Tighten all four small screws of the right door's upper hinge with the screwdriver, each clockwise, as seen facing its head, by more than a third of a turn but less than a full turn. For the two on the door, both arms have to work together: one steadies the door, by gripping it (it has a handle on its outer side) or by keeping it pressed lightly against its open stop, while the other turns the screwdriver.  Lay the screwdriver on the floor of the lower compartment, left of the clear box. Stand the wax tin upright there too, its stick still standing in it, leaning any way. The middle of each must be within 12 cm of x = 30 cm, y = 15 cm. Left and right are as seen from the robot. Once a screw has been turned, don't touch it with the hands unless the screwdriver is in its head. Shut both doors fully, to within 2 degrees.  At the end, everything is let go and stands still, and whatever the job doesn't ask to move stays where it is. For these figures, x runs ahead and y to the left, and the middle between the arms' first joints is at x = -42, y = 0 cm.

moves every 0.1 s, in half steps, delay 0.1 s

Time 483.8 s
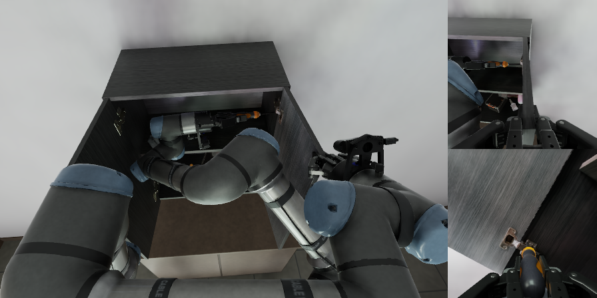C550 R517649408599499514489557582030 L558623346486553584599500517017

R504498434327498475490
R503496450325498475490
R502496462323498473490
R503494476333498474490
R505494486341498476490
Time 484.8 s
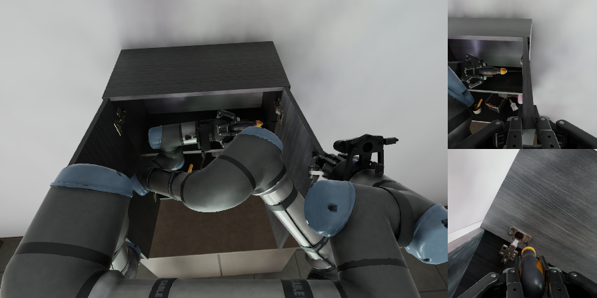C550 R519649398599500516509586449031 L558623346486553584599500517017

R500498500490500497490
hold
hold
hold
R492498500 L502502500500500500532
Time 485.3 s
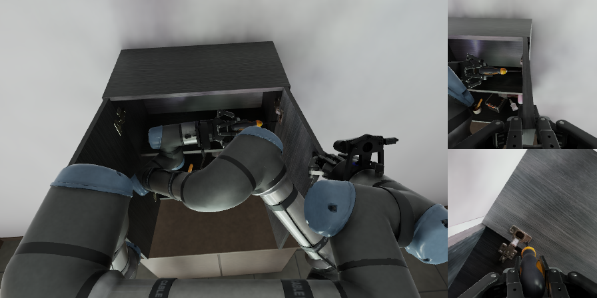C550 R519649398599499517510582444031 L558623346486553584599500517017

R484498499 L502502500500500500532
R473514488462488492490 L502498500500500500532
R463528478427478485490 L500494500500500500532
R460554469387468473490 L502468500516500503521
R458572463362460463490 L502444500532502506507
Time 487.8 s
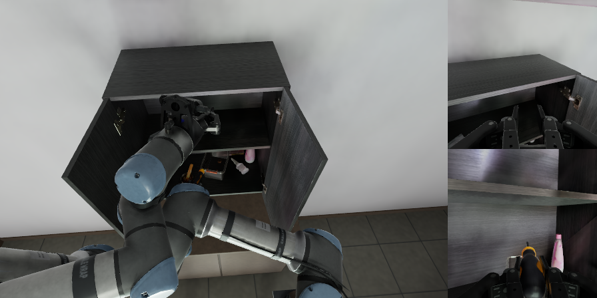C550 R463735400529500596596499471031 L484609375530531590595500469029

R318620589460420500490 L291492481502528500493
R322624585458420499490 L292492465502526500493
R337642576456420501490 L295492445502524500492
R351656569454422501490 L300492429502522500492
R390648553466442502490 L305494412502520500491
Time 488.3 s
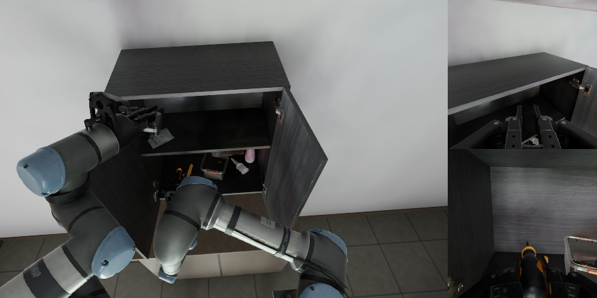C550 R436753414487520597599496514031 L452608373543531585589500455020

R427634540476460503490 L310494400502516500492
R458616529486478501490 L314496390502514500492
R476604525494490502490 L319498385500514500492
R487586517 L321504381500514500492
R493570512 L321508381498512500492
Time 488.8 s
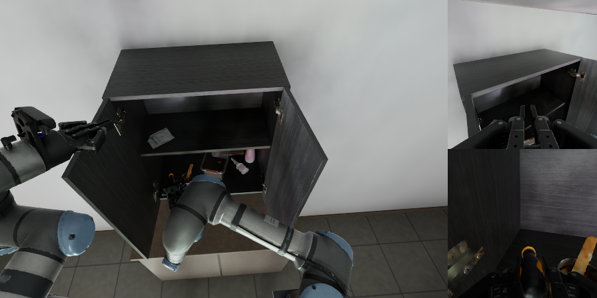C550 R424773420468531589594500534031 L422607359550531581585500448010

R498558506 L327528383496512502492
R500550504 L333546385492512503493
R500546502 L379592412483508509500
R500544502 L424634439477506515500
R500534500 L460616463479502513500
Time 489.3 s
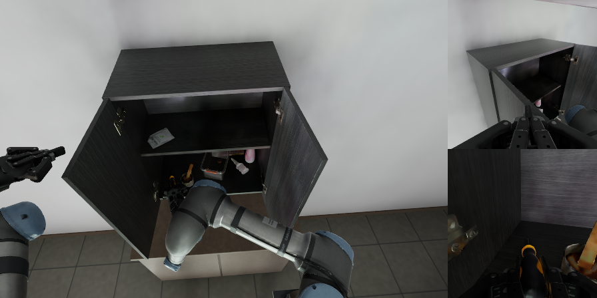C550 R424781421467531589594500534031 L398614342554537576582500442000

R502524500 L483590481483502511500
R502514500 L495554490490500507500
R502508500 L498528496494500504500
R502504500 L500514498
L500508500
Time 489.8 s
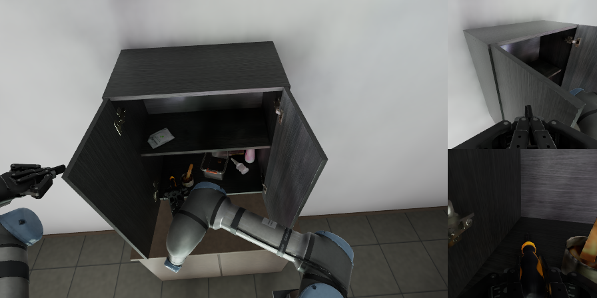C550 R424784421467532589594500534030 L394626339552545573581500442000

L500504500
hold
hold
hold
hold
R498500500500500500514
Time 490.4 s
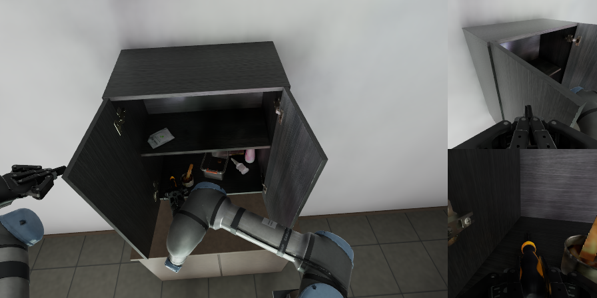C550 R424785421467531589594500534030 L394627339552546572581500442000

R498500500500500500514
R498500500500500500514
R500500500500500500514
R500500500500500500509
hold
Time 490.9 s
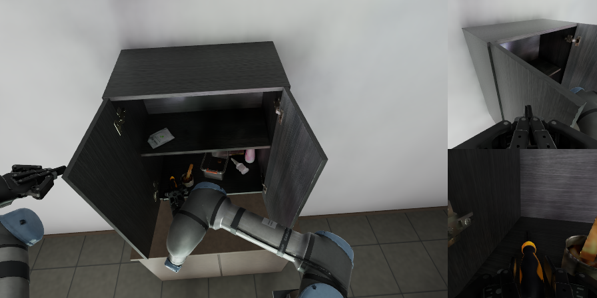C550 R424785421467531589594500534044 L394627339552546572581500442000

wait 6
R502478492
R505456486
R514410471
R520368461
R535334452496496498500
R549312447490492495500
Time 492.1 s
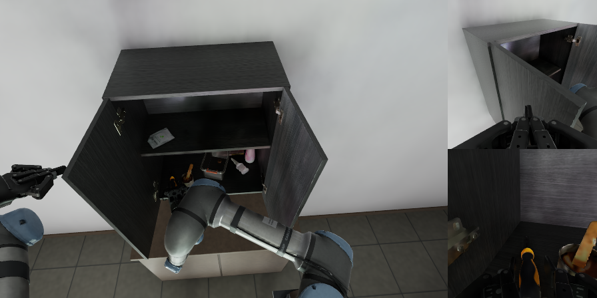C550 R425776418467532589594500534044 L394627339552546572581500442000

R563300446487490491500
R574294444485488489500
R584294445485490487500
R589294447485490485500
R594296446485490485500
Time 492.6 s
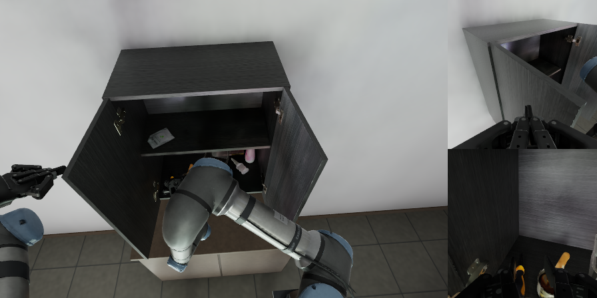C550 R434747410465539585592498539044 L394627339552546572581500442000

R594296446487490485500
R596298442489488487500
R596298440489488487500
R598300436491488489500
R598302434493486490500
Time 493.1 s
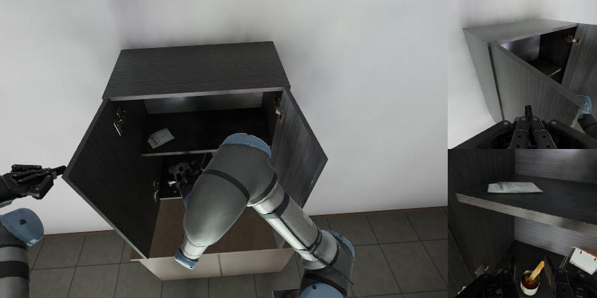C550 R447716402463547580589494544044 L394627339552546572581500442000

R600304432495486492500
R603306430496484494500
R607308430498484498495
R611310429498482500495
R615314429500482502489
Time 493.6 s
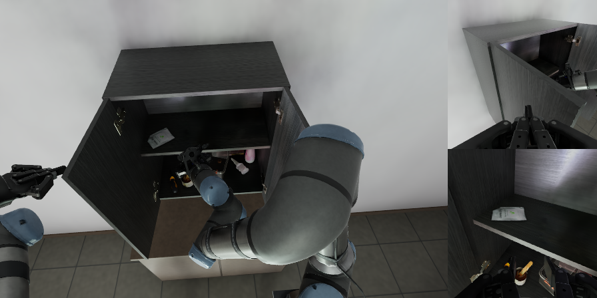C550 R462686392459551576586492551044 L394627339552546572581500442000

R619316429500482504489
R624320432502480504487
R630322432502480506488
R636326434503480508486
R640328437503482510487
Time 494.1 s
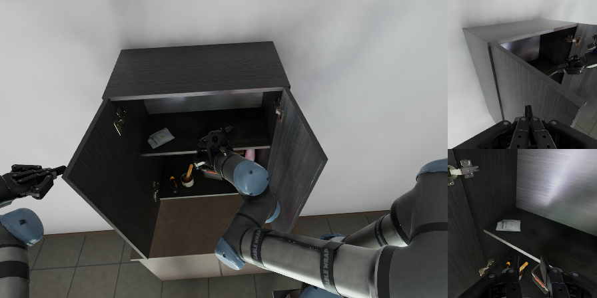C550 R480658382451550571580494559031 L394627339552546572581500442000

R646334437505482510486
R650336437505482510488
R656340436507484510487
R660344434507486510488
R667352430507488510487
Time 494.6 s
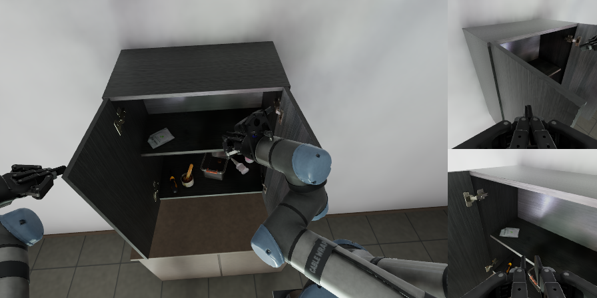C550 R502634373442546567574496567015 L394627339552546572581500442000

R671358426507488510488
R673372427507490508490
R673382427505492508491
R669404432505494508500
R664422440505496508500
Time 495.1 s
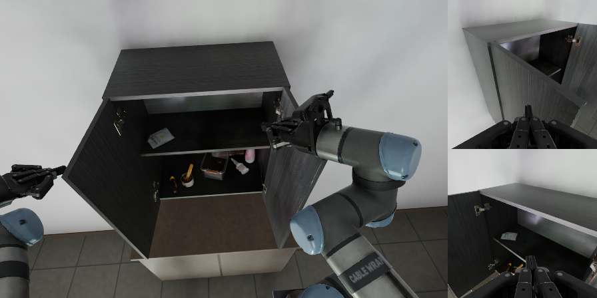C550 R527614364436541565571498571002 L394627339552546572581500442000

R664446448505498510500
R663466454505500512500
R669490456509504515500
R675510455513506519500
R641540463500506504500
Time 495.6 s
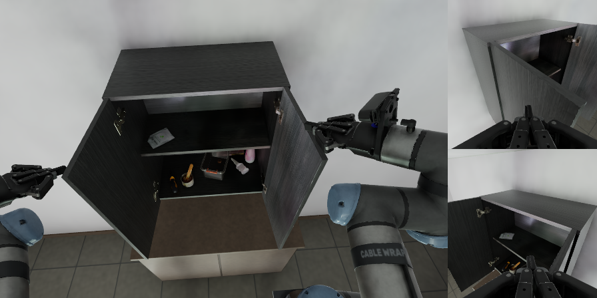C550 R552607356434537565570500571001 L394627339552546572581500442000

R602564472487504489500
R563604482481502483500
R535632488479500481500
R518610493485500485500
R508584495491500491500
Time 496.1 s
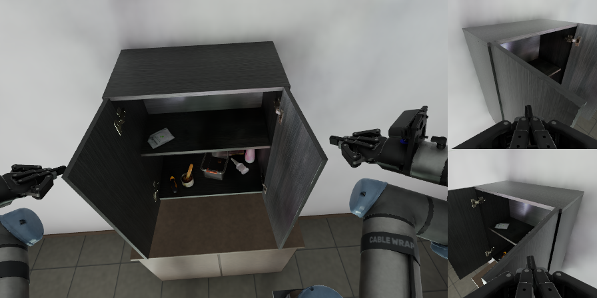C550 R567618353436542565571501570001 L394627339552546572581500442000

R504548496494500496500
R502524498
R500512498
R500506498
hold
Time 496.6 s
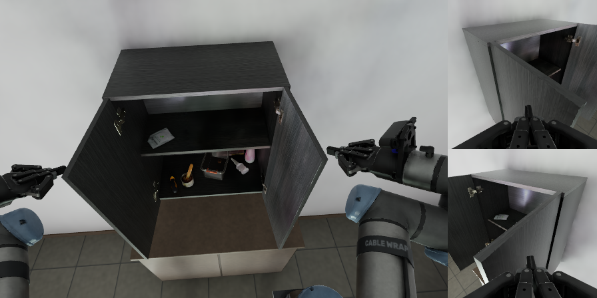C550 R568626352438546563572501570001 L394627339552546572581500442000

hold
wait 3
R480498497 L520500501
R462498496 L538500500
R448498493 L554500499
R439498488502502500500 L562500498
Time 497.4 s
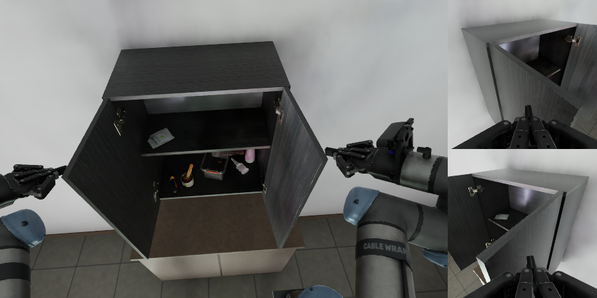C550 R566627352438546563571501570001 L396627339552546572581500442000

R427500487502506500500 L574500497500496500500
R419500485502508500500 L584500497500492500500
R406500492500512500500 L596500504502488500500
R398498498500514500500 L603498512502486500500
R387498511500516500500 L609498527502484498500
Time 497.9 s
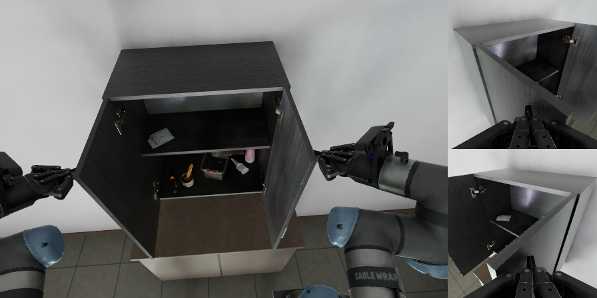C550 R555627350440547565573501568001 L408628339550546573583500444000

R380496521502516502500 L614496537502484498500
R376496534502518502500 L617496551502482498500
R371494544502518502500 L620494562502482496500
R370494558502520502500 L620494576502480496500
R368494568502520502500 L619494588502480496500
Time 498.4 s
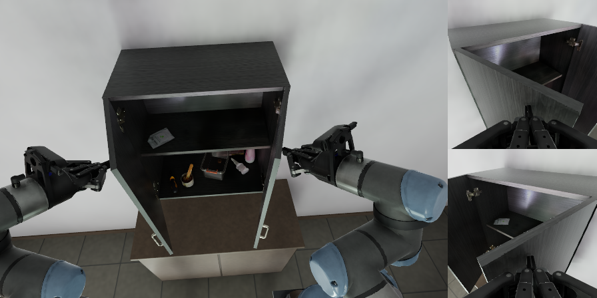C550 R537627354446547569579500561001 L425628345543547577587501451000

R373496582502522502500 L614494599502478498500
R376496593502522502500 L609494609502478498500
R385494603502522502500 L599494618502478500500
R393496612502522502500 L588496626502478500500
R406498618502522500500 L574498631500478500500
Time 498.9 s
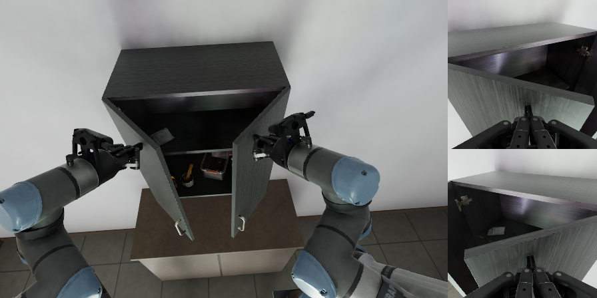C550 R518627366454547575585500552001 L441627360535546582592500461000

R418500625502522500500 L562498636500478500500
R434500626500522500500 L546500635500478500500
R448500627500520500500 L532500634500478500500
R461500618500520500500 L520500623500480500500
R469500610500518500500 L513500613500482498500
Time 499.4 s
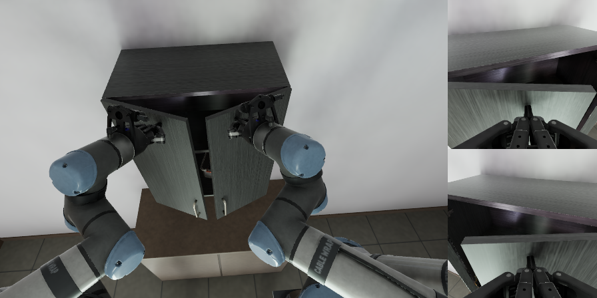C550 R506627384462547580591500542001 L450627380525546585596500471000

R476500593500516500500 L508500595500484498500
R481500577500512502500 L507500579500488498500
R486500559500510502500 L504500558500490500500
R491500544500508502500 L503498544500492500500
R494498530 L502498528
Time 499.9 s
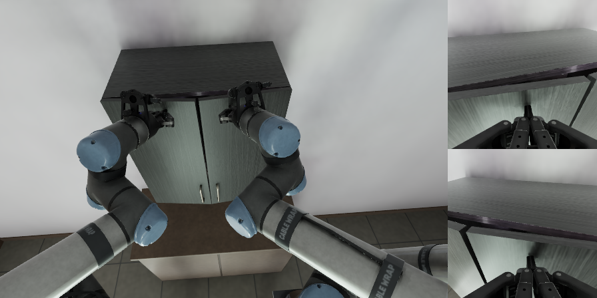C550 R503627397469547583593500536001 L452627394519546587598500479000

R497498518 L501498518
R499498510 L499498510
R500498506 L500498506
R500498504 L500498504
R500498504
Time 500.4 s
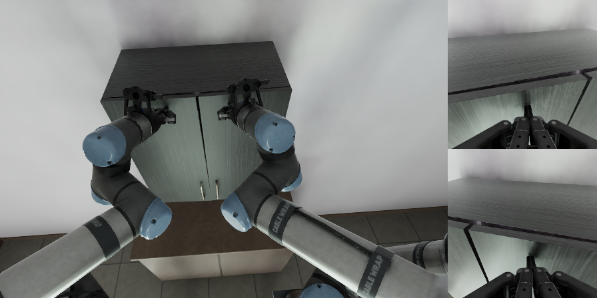C550 R502627400470547583594500534001 L452627396517546587598500480000

hold
hold
hold
hold
R500500502 L500500502
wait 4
R500500502 L500500502
hold
hold
hold
L500500502
R500500502
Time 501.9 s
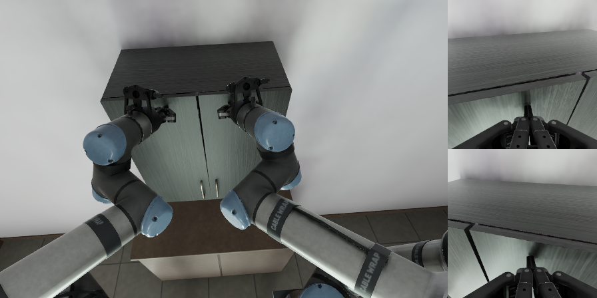C550 R502627401470547583594501534001 L452627397517546587598500481000

hold
L500500502
R500500502
hold
R500500502 L500500502
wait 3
R500500498
R502500496
R502500494
R502500492
R502500492
R502502494
R502502496
R500502498
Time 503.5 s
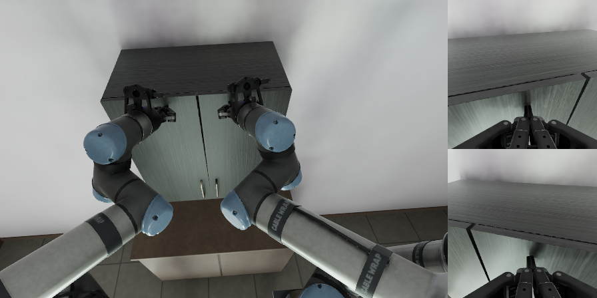C550 R503627401470546583594501534000 L452627398517546587598500481000

R500502498
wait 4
R509500477500500500514 L493500476500500500514
R519500453500500500509 L489500449500500500509
R531500424500500500540 L481502419500500500540
R540500402500500500540 L476502394500500500540
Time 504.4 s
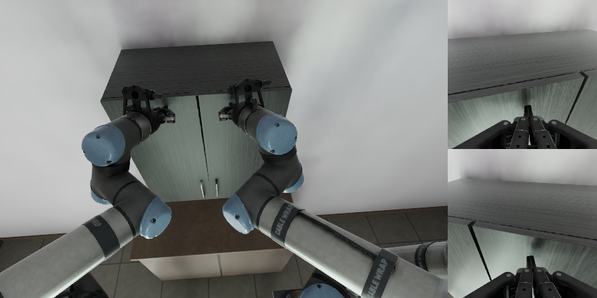C550 R504627398470547583594501534006 L451627395517546587598500481007

R542500396500500500540 L473502388500500500540
R543500394500500500540 L473502388500500500540
R533502422500500500540 L479504417500500500540
R521502447500500500540 L485504445500500500540
R512502473500500500539 L492504469500500500536
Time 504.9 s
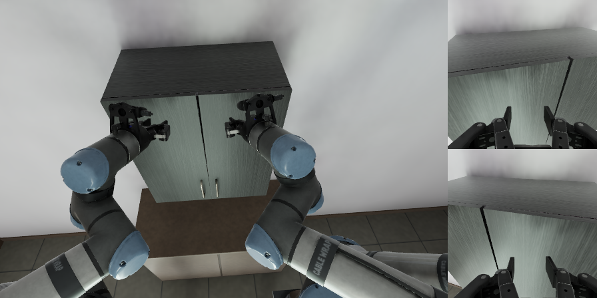C550 R509627384470547583594501534050 L448627380517545587598500481051

R505500486500500500537 L495502486500500500537
R502500494500500500528 L498502494500500500524
R502500498500500500514 L498502496500500500511
hold
hold
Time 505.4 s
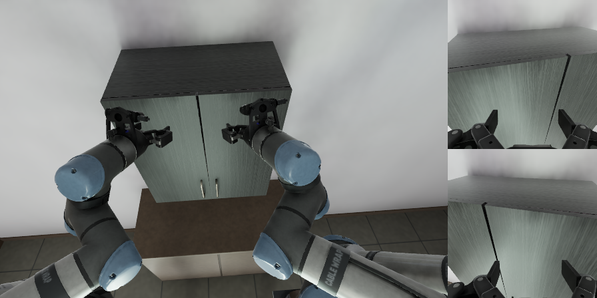C550 R510627381470547583594501534087 L447627377517545587598500481087

hold
hold
hold
hold
hold
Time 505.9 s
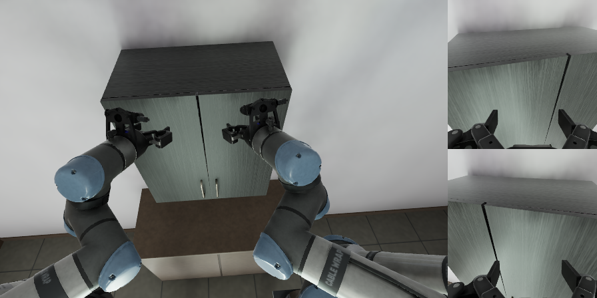C550 R511627381470547583594501533087 L447627377517545587598500481087

hold
hold
hold
hold
hold
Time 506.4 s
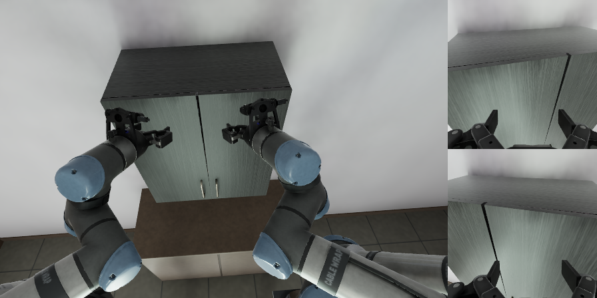C550 R511627381470547583594501534087 L447627377517545587598500481087

hold
hold
hold
hold
hold
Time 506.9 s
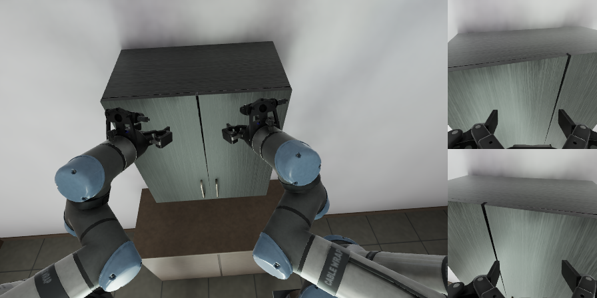C550 R511627381470547583594501534087 L447627377517545587598500481087

done
